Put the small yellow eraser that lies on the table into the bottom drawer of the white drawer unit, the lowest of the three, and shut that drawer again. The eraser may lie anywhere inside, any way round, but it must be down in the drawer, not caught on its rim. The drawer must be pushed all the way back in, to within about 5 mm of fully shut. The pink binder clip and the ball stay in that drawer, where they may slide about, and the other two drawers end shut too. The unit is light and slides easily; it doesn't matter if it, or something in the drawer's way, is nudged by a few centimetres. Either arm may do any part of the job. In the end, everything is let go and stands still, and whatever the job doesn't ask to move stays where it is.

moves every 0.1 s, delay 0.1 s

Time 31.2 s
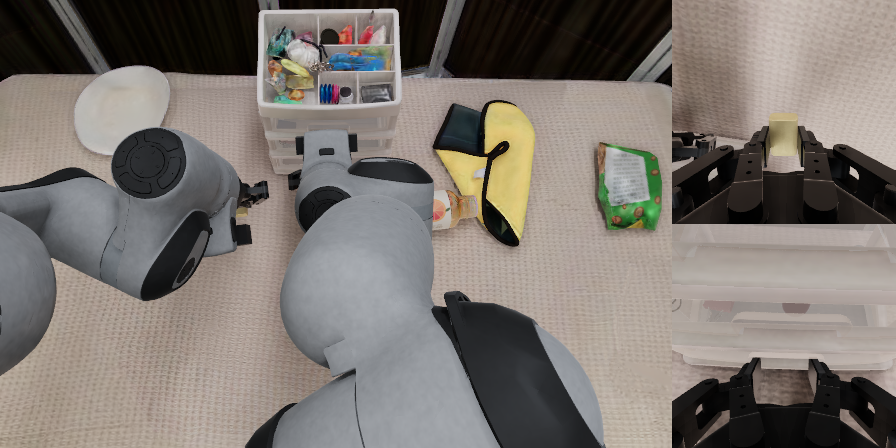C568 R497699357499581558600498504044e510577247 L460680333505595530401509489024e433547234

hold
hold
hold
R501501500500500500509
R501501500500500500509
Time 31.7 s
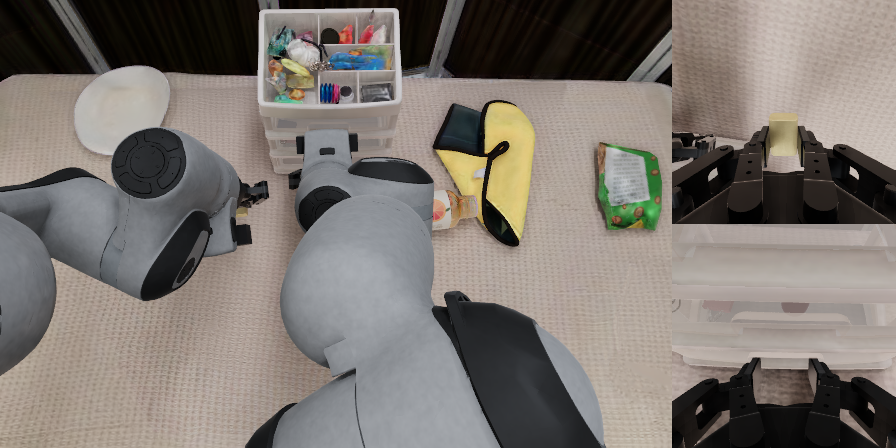C568 R497699357500581558600498503047e510577247 L460680333505595530401509489024e433547234

R500500499500500500506
R497499498
R496500498
R496500498
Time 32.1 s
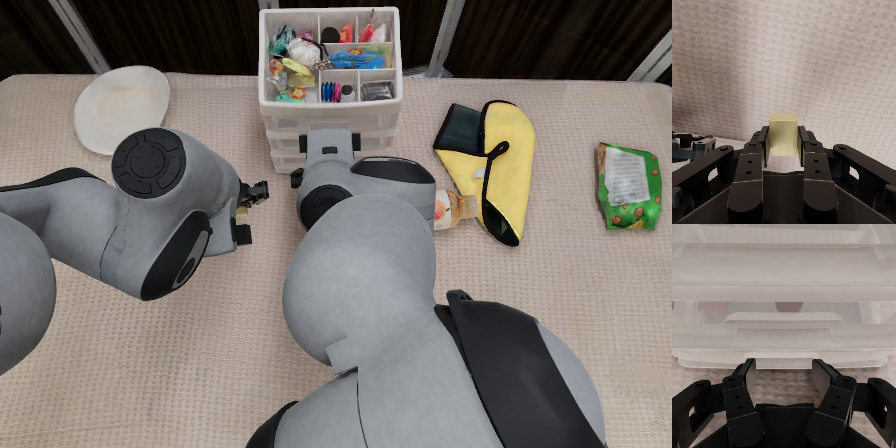C568 R498699357501581559600498502053e510577247 L460680333505595530401509489024e433547234

R496500498
R496500498
R496500498
R496500498
R496500492
R496500487
R496500482
R497500478
R497501477
R498501477
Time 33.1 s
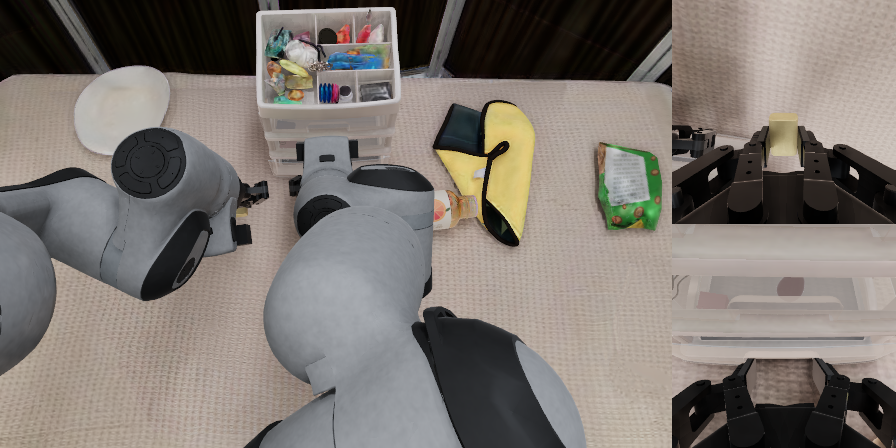C568 R498699352501581558600496504053e506577244 L460680333505595530401509489024e433547234

R499500477
R499500478
R499500483
R499500485
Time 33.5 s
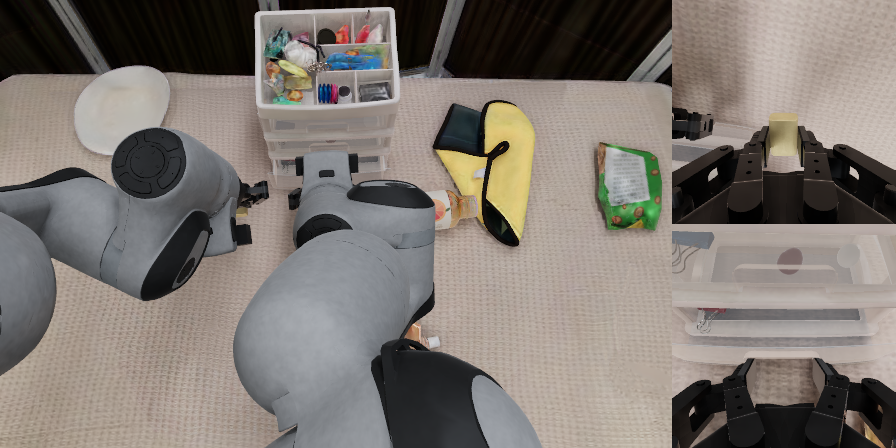C568 R498699346501581558600496504052e502577239 L460680333505595530401509489024e433547234

R498500486
R498500487
R498500489
R498500490
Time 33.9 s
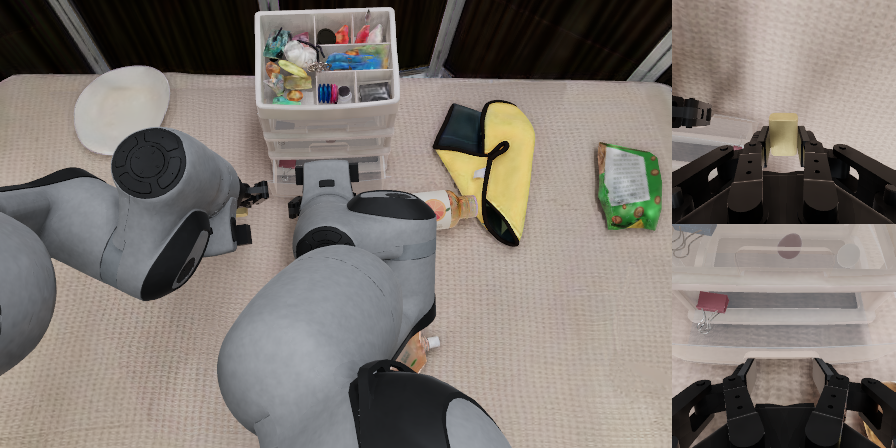C568 R498699343501581558600496504052e500577236 L460680333505595530401509489024e433547234

R498500490
R498500489
R498500490
R498500492
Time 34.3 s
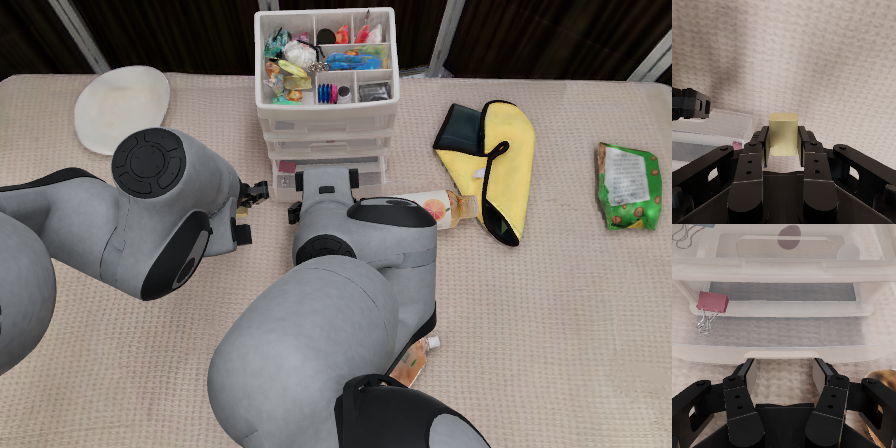C568 R498699341501581558600496504052e498577234 L460680333505595530401509489024e433547234

R498500495e498499497
R498500497e499500499
R499500498
R499500498
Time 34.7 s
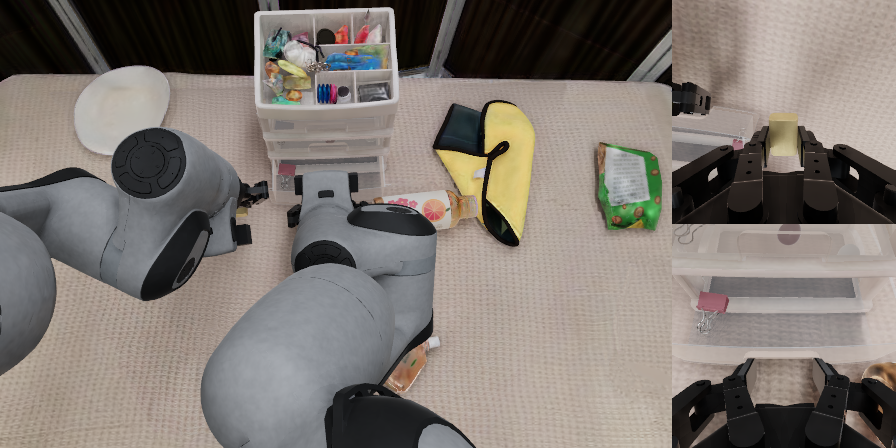C568 R498699340501581559600496503052e497577233 L460680333505595530401509489024e433547234

R499500498
hold
hold
hold
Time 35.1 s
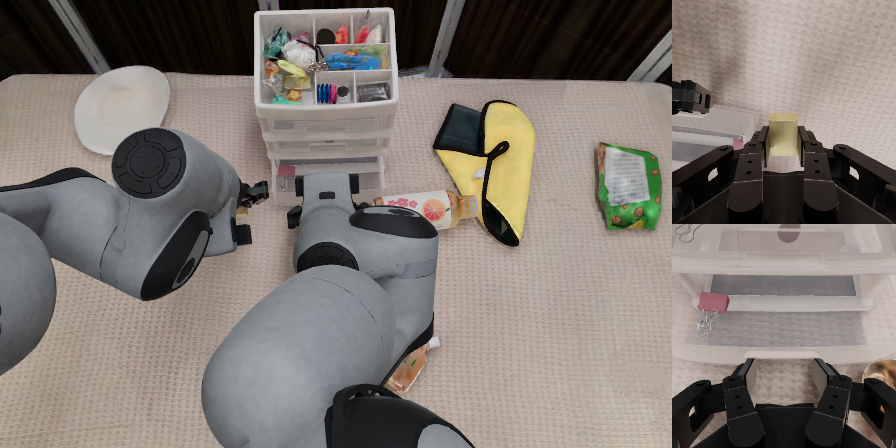C568 R497699340500581559600498504053e497577233 L460680333505595530401509489024e433547234

hold
hold
R500500500500500500484
R501500500500500500484
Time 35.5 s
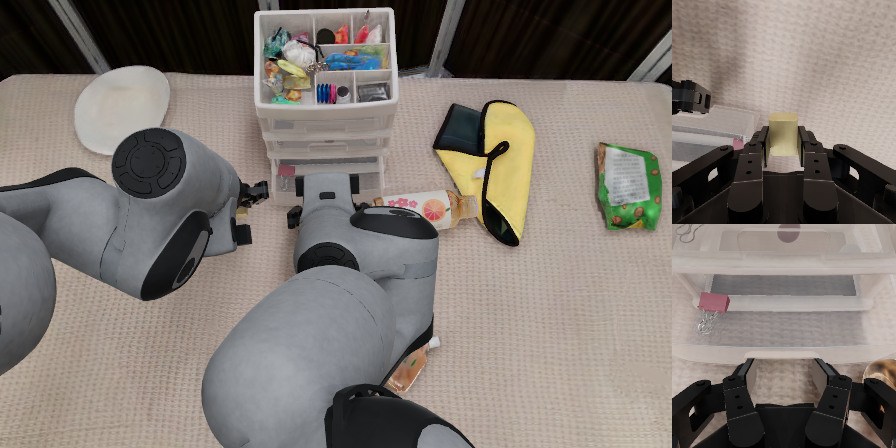C568 R497699340499581559600498504050e497577233 L460680333505595530401509489024e433547234

R501500500500500500487
R504501500
R505501500
R500500500500500500500
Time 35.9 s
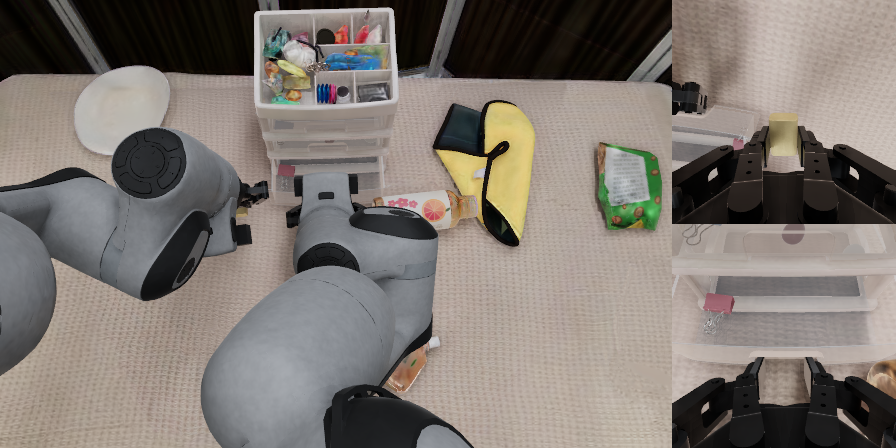C568 R496698339498581559600499504036e497577232 L460680333505595530401509489024e433547234

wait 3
R500498493
R499496486
R500486481
R502476479499500500500
R504463479497501500500e529451482
R506453479496501500500e546437484
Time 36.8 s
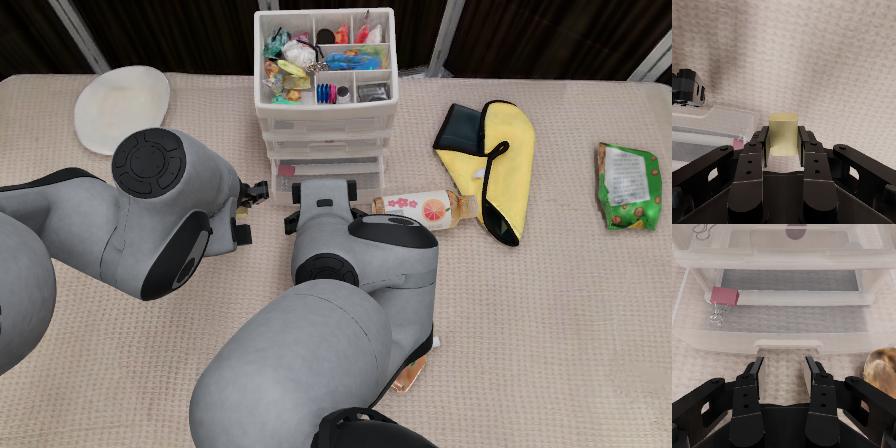C568 R495695335498581559600499504036e498573229 L460680333505595530401509489024e433547234

R508453481496501500500
R515452480495500500500 L507500503
R523454478494500500500 L513499507500502501490
R525462480494500499500 L516499508
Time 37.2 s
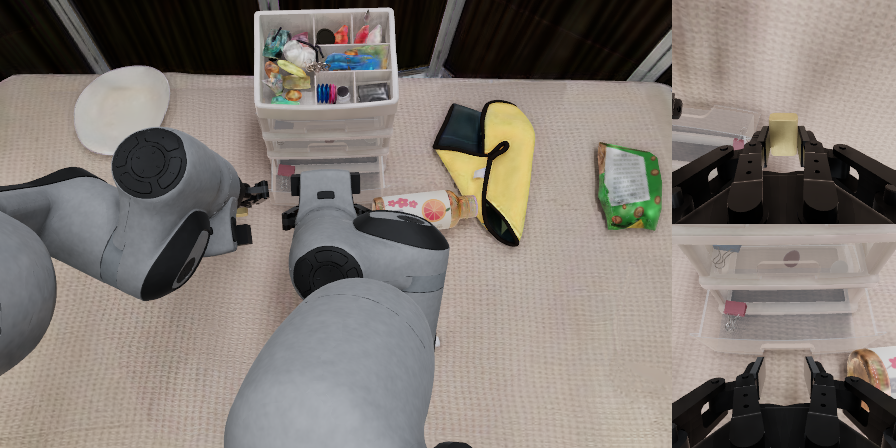C568 R497683332498582557600500503036e508560226 L461680333505595530401509489024e434547235

R534471484495500499500 L522499511500503501490
R541479486496500500500 L527499513500503501490
R547486488496499499500 L530499516499503502490
R552490489496499499500 L532500517499503502490
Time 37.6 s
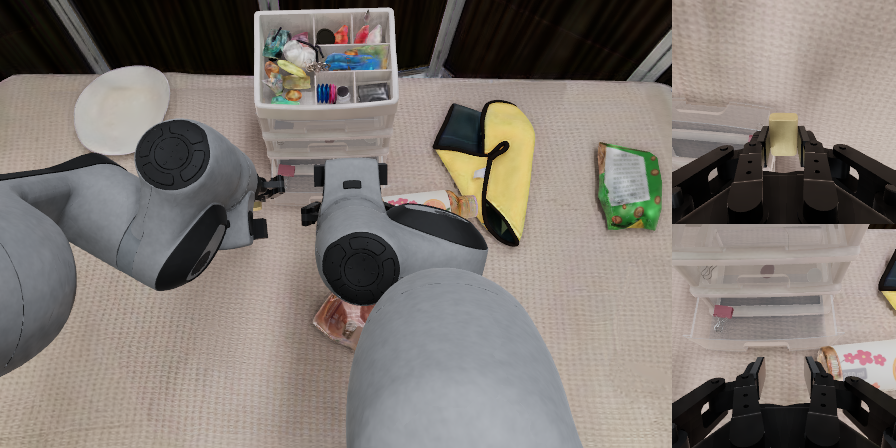C568 R507676330498584555600500502036e522550225 L468679336505595530401508492024e436548236

R553490490496499499500 L533500519499503502490
R552489491497499500500 L533501519500503502490
R550488491497499500540 L531503518500503502490
R547488491498498500540 L528504517
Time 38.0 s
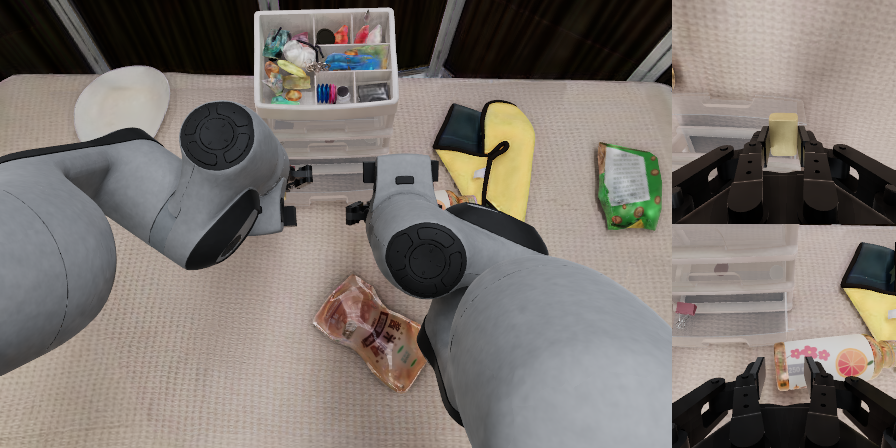C568 R524674329500585552600499501040e532547226 L478679341505595530400507496024e439551239

R541489491498498500540 L525504515
R528490492498498500537 L517503512
R521492492498498500529 L516504511
R517493493498498500521 L516504511
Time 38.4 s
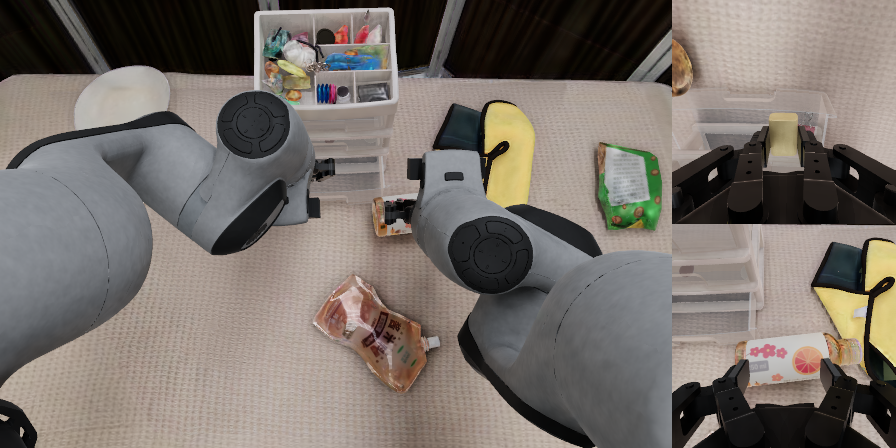C568 R534672328499586551600501502072e542544226 L485680344505595530400506497024e442553242

R517493494499499499513 L517505511
R517493495 L517504510
R512494495 L515504509
R506496495 L513503507
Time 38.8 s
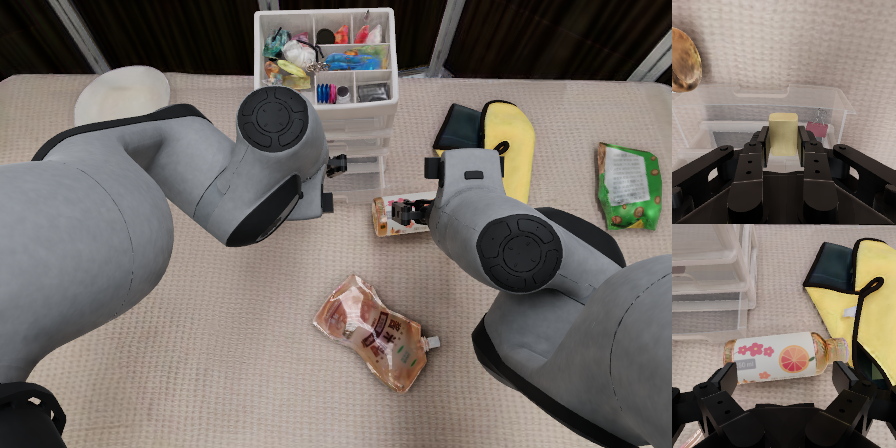C568 R539671328498586551600501502085e546543225 L489681346505595530400506497024e444555245

R503497495 L511503507
R502498495 L510502506
R502498496 L510502506
R503498496 L509502506
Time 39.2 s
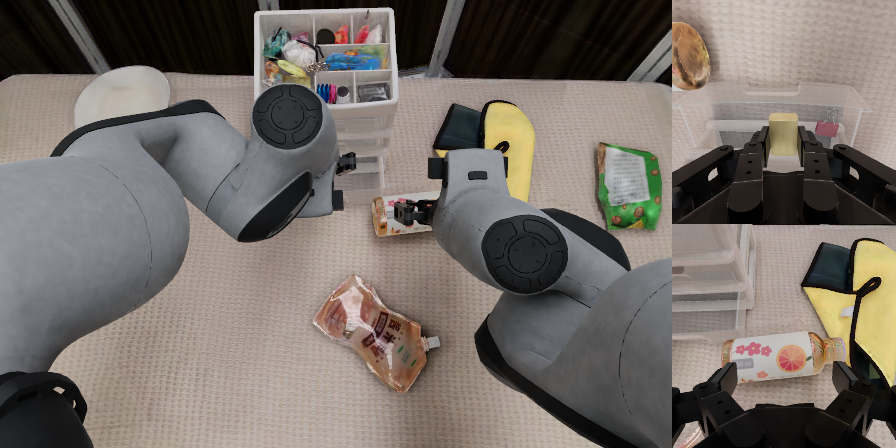C568 R539671327498586551600501502085e547543225 L492682347505595530400506497024e445557246

R503497496 L507501505
R502497497 L504500504
R502498498 L502500503
L501499502
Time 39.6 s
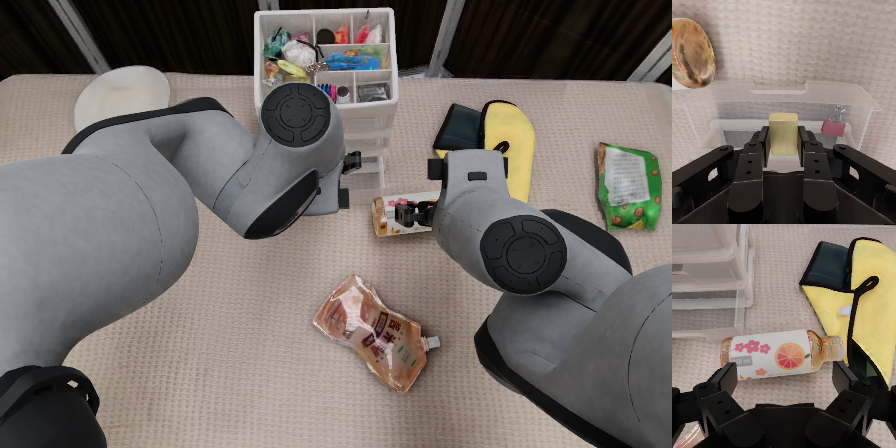C568 R539670327499586550600500503085e548542224 L493682348505595530400506497024e446558247

L501499502
L502499502
L502499501
hold
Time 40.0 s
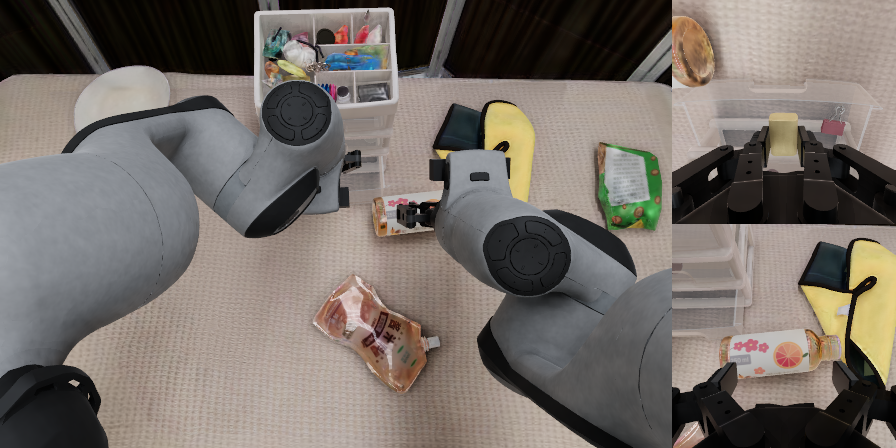C568 R539670326499586550600500503085e549542223 L494682348504595530400506497024e446558247

hold
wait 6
L500505501
L500510502
L501515504
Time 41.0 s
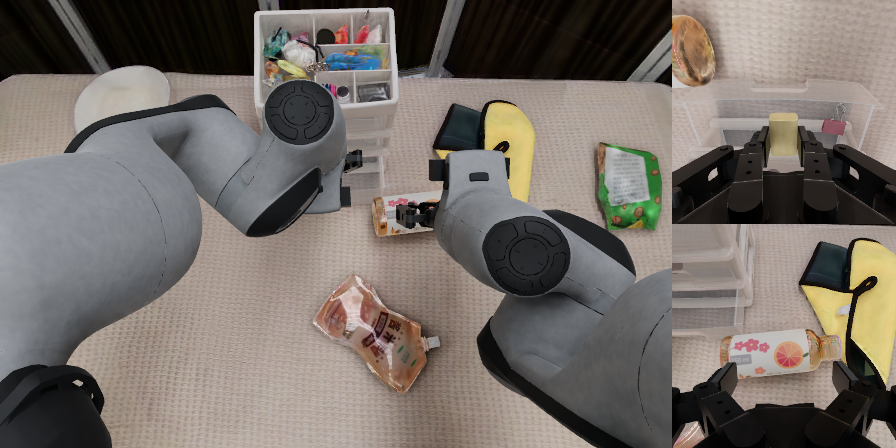C568 R539670326499587550600500503085e549542223 L494683348504595530400505496024e447558247

L501518505
L503519507
L503519508
L504519509
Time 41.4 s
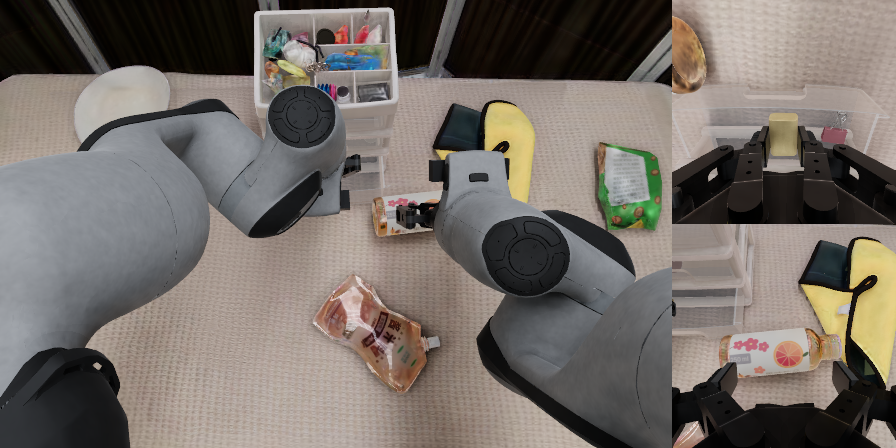C568 R539671326499587550600499503085e549542224 L493688348503596528400504496024e448561250

L504518509
R499499502 L504513508
R499499502 L504514506
R499499502 L504518504
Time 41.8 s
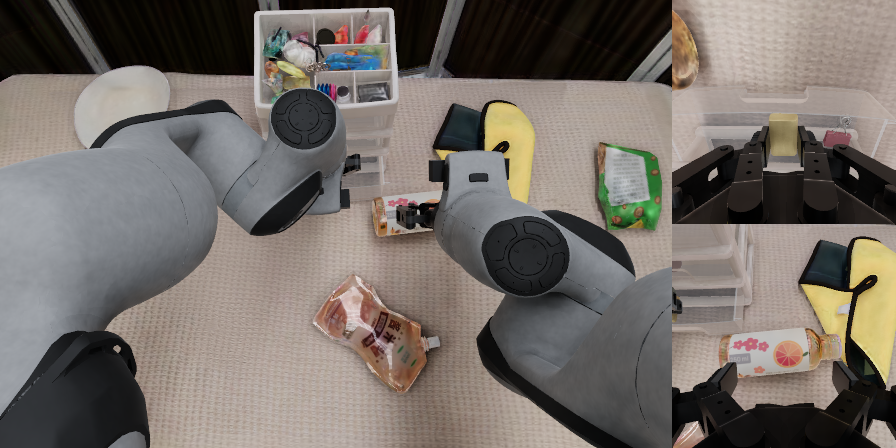C568 R539671326499587550600499503085e548542224 L493690351503596529400504496024e448563251

L505521503
L505521501
L505524500
L505527498
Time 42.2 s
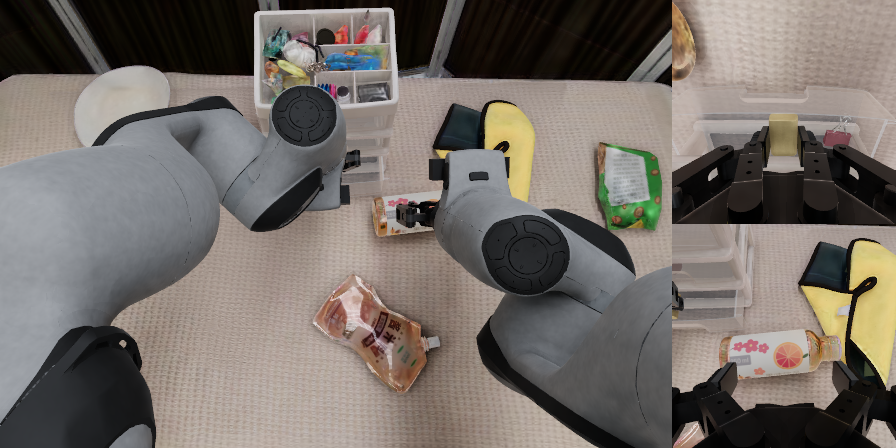C568 R539670327499586550600500503085e548542224 L493690353503595531400504496024e449564252

L505529498
L506531497
L506530495
L506529494
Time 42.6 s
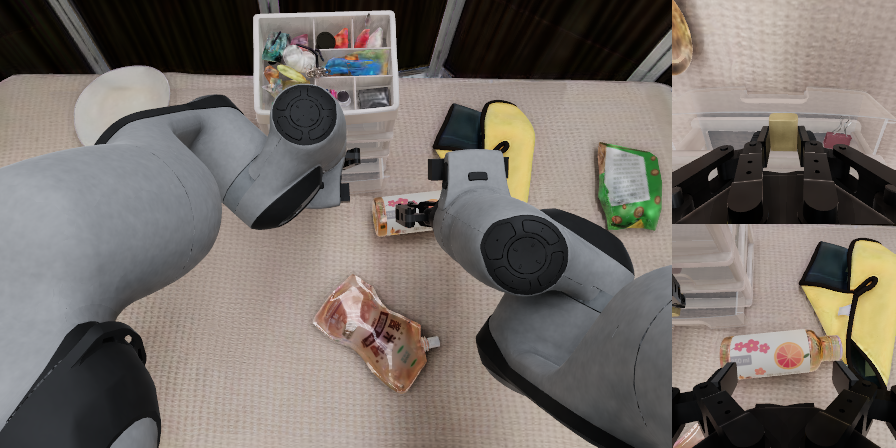C568 R539670327499587550600500503085e548542224 L493690354502595531400504496024e449565253

L505528494498501498517
L505528494498501498517
L505528494498501498517
L506523496499501498510
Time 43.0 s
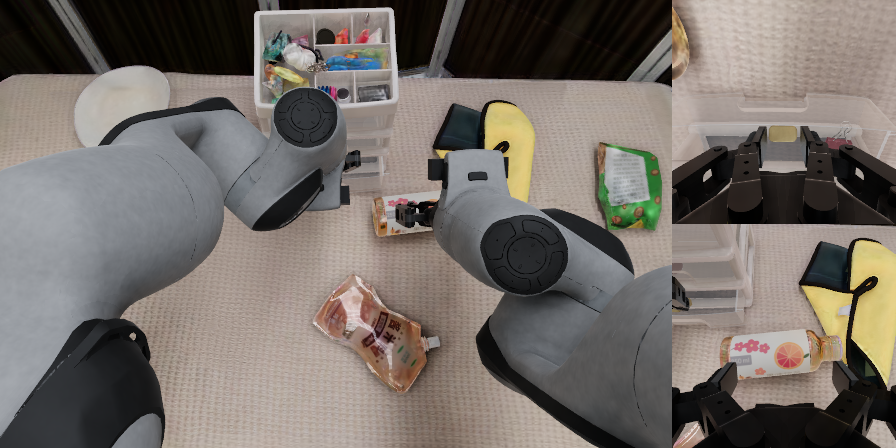C568 R539670327499587550600500503085e548542224 L493695352502596529400504496040e449566254

L505510501
L503496504
L500500500500500500500
L500500500
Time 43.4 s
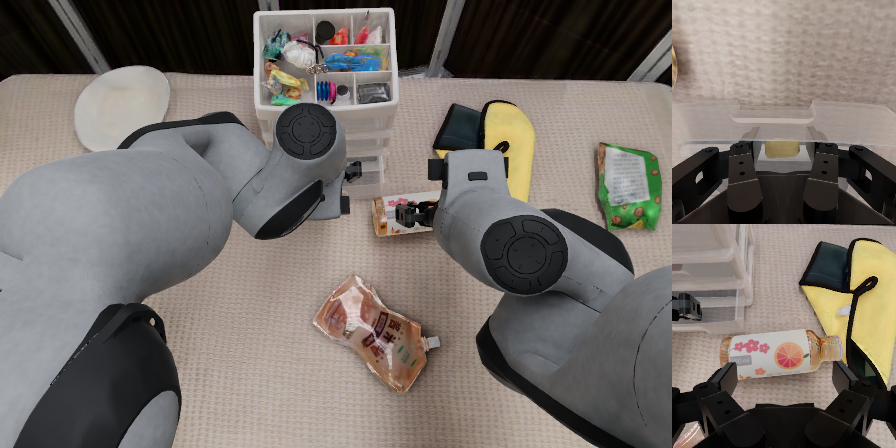C568 R539670327499587550600500503085e548542224 L494699353503596529400505497041e450569256

L499502498
L499501498
L499501498
L499501497
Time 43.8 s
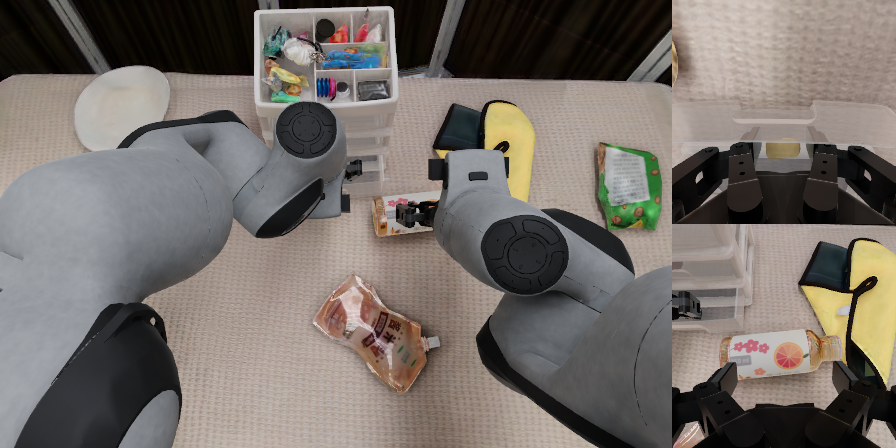C568 R539670327499587550600500503085e548542224 L494699353503596529400505497041e450569256

L499501497
L499501497
L499501497
L499501497
L499501497
L499501497
L499501497
L499501497
L499495496
L499489495
L499481493
L498473491
L498462488
L496450484
L494444477501500501500
L492443470503499502500
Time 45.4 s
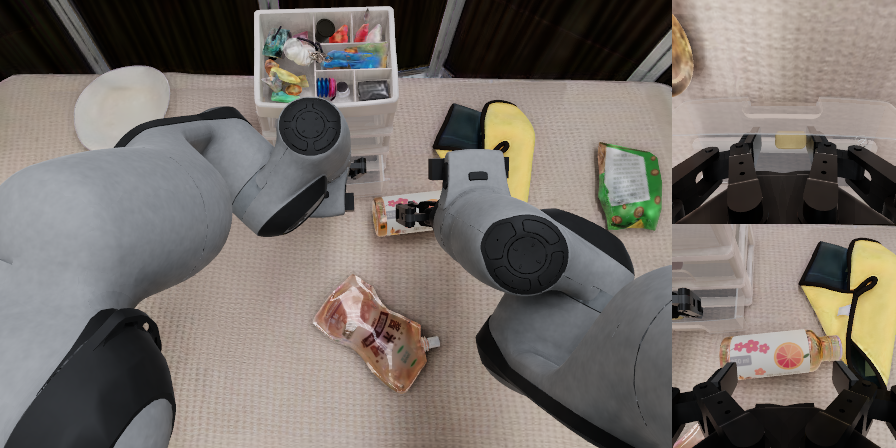C568 R539670327499587550600500503085e548542224 L496694352504595530400505498041e450566253

L493454457508499503500
L494465446512499504500
L495474453511499503500
L496489460509499502500
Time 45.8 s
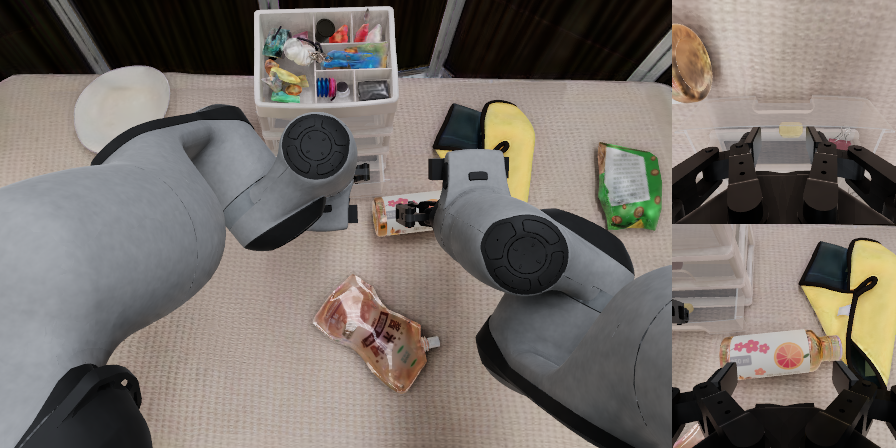C568 R539670327499587550600500503085e548542224 L496687343501592538400502498041e452559246

L495500471509498501500
L494510483509498501500
L494518490508498501500
L494517500504499500500
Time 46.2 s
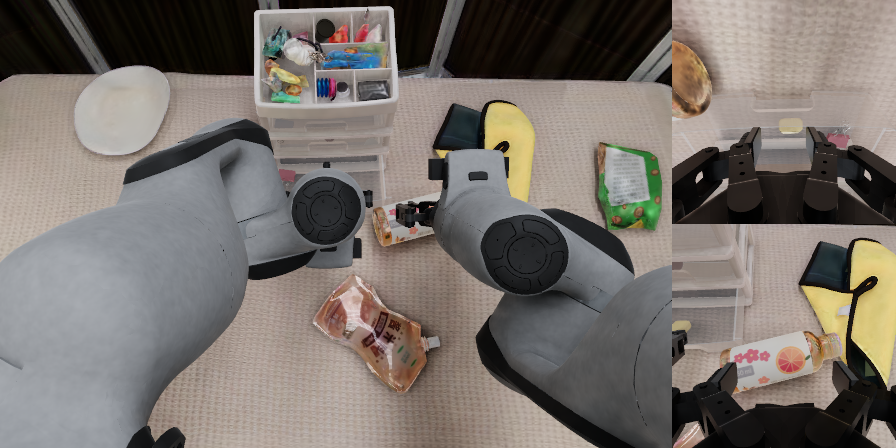C568 R539670327499587550600500503085e548542224 L496689338499588547400500498041e459558241

L495513509
L495506518
L495504523
L495504525
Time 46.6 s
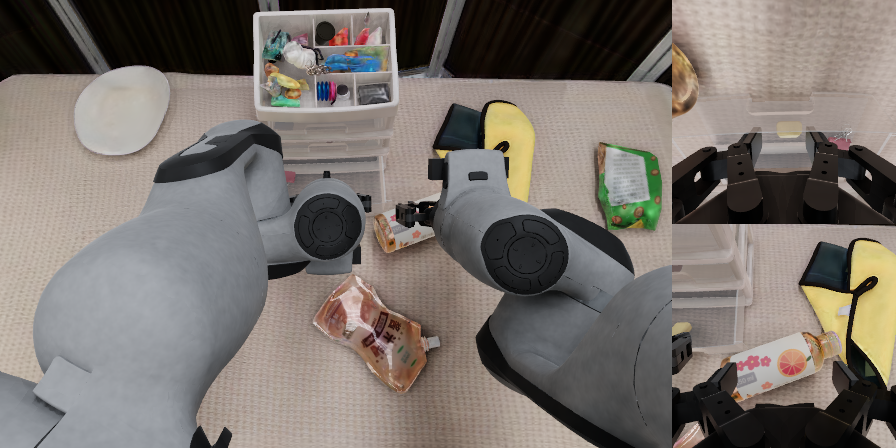C568 R539670327499586550600500503085e548542224 L496691341499587548400500498041e463560242

L495505526
L495505525
L496505523
L496505518
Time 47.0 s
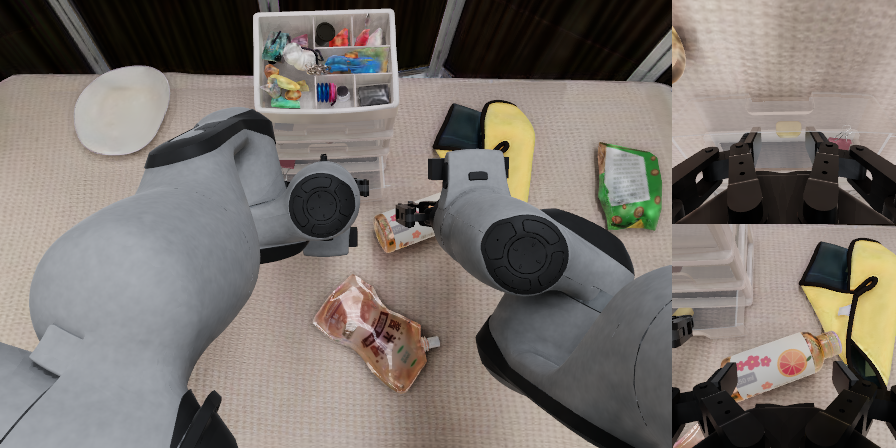C568 R539670327499586550600500503085e548542224 L495691348500587549400501498041e461563246

L497506514
L497506512
L497507508
L497508507
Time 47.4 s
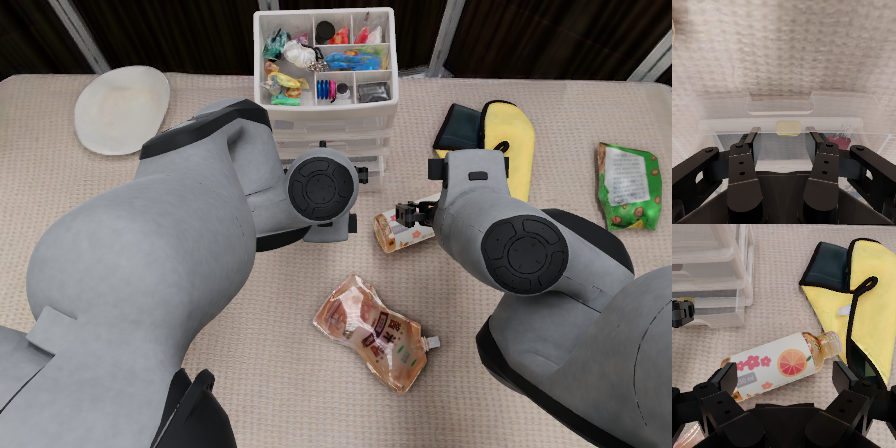C568 R539670327499586550600500503085e548542224 L495690352500587550400501497041e460564248

L497508506
L497508507
L497508507
L497508505
